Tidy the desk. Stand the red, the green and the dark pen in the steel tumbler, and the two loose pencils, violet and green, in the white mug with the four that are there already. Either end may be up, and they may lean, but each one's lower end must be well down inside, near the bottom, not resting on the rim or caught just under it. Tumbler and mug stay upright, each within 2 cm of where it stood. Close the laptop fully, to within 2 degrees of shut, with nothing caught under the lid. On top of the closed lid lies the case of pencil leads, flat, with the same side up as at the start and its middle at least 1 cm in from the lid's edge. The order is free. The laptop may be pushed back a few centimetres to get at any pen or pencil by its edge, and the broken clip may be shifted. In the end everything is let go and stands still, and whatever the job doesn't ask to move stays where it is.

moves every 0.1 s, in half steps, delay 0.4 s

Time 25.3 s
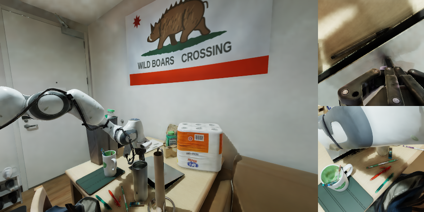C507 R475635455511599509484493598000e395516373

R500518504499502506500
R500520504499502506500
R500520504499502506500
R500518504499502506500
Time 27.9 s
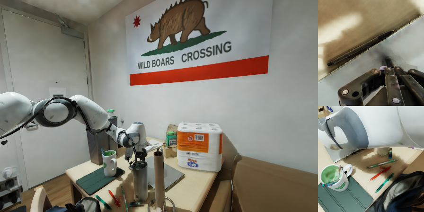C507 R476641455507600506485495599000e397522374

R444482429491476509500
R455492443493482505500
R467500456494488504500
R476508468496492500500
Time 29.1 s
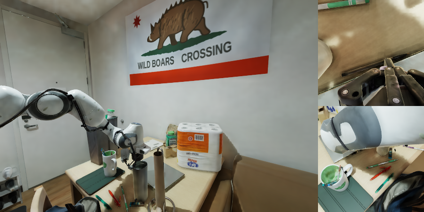C507 R467641446500600501470499596000e396515372

R506518496496496500500
R512518502
R517518506
R523518512
R528518516
R529518517
R500500500500500500500
R500500500
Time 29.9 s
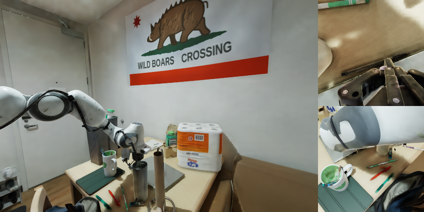C507 R468641446499600500470499595000e396516372

R496500495
R496500495
R490492488
R485484481
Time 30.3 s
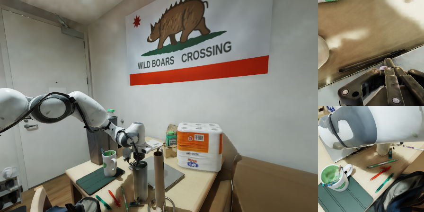C507 R469641448499600501470499595000e397517372

R476486472498498499500
R472486463
R471486465
R471490465
R474494467
R478494473499496497500
R485492481500496496500
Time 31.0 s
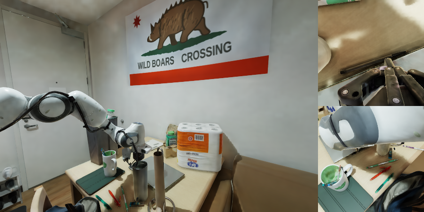C507 R468641446498600500470499596000e397516372

R490490488503496495500
R493486492503496495500
R494488490502496496500
R495492493502496496500
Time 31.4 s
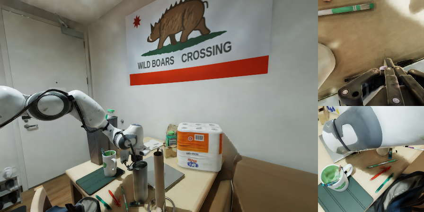C507 R466644443498600499471500596000e396515372

R496490494502496496500
R497490496502496496500
R497488496503496495500
R499486497503496495500
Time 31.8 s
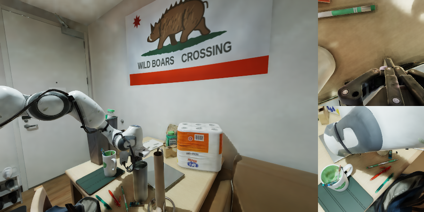C507 R465645442498600499471500596000e396515372

R499486497503496495500
R499486497502496496500
R496486494
R496484494
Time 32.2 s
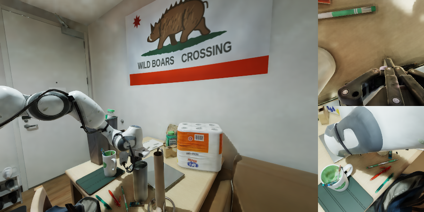C507 R465645442498600499471500596000e396515372

R496486494
R498490495
R500496496
R502500496
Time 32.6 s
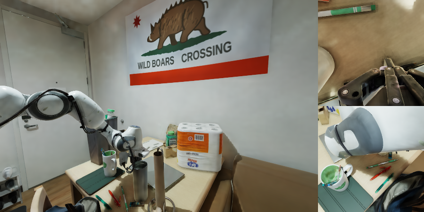C507 R465644443499600500469500595000e395514371

R504504497
R505504498
R504502500
R504502500
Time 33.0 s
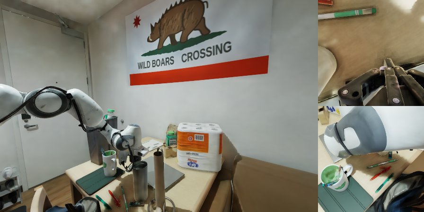C507 R464643442499600500469499595000e395513371

R504502502
R503502504
R503502504
R503502504
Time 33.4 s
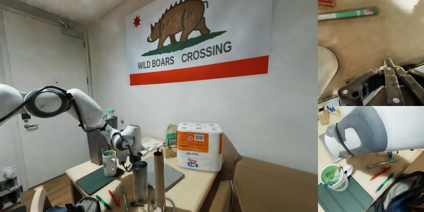C507 R464643442499600500469500595000e395513371

R503502504
R503502504
R506504505
R511504510
R515504514
R517504515
R519506516
R517508515
R517508515
R515506514
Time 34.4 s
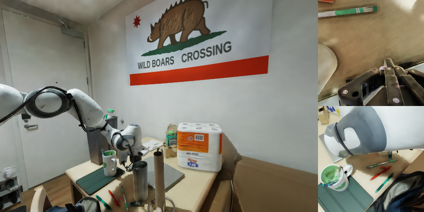C507 R466643443500600500469500595000e395513371

R519504516
R525502522
R529502526
R535502532
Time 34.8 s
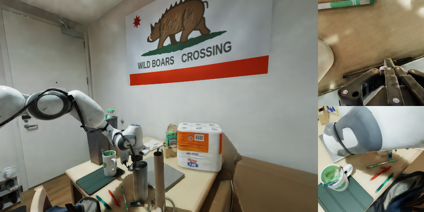C507 R467643444501600500468500595000e396515372

R542502537
R546502542
R552502547507502495500
R557504552508502493500
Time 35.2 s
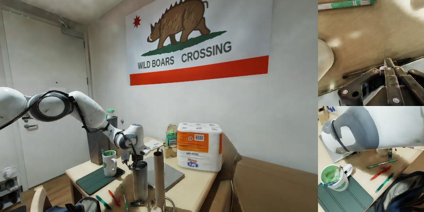C507 R467643444498600498468502595000e396517373

R563504557509502491500
R567504562509502491500
R569502563512502490500
R570500561512502490500
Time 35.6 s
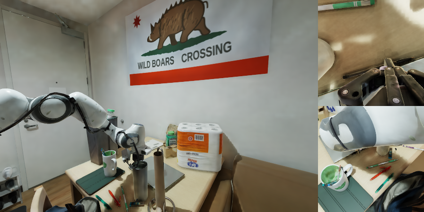C507 R467643444496600495468503595000e397519373

R566498556512502490500
R565496554511504492500
R563496553511504492500
R562494550511504492500
